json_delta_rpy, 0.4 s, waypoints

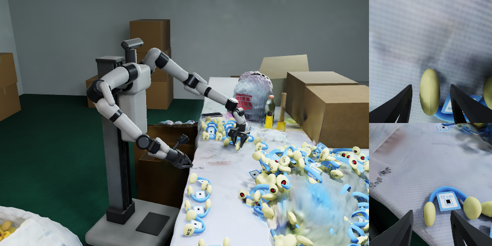R 412 -271 111, 58 59 -57, 74 -67 6, 43. L 552 190 36, -7 -7 -100, -96 29 5, 43. Camera 881 -1586 820, -33 88 -34, 94 35 0

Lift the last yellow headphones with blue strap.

{"right": {"position": {"x": 0.1, "y": 0.0, "z": 0.0}, "grip": 0.49}, "left": {"position": {"x": 0.9, "y": -1.0, "z": -6.0}, "rotation": {"roll": 0.0, "pitch": -0.5, "yaw": 0.0}, "grip": 0.43}}
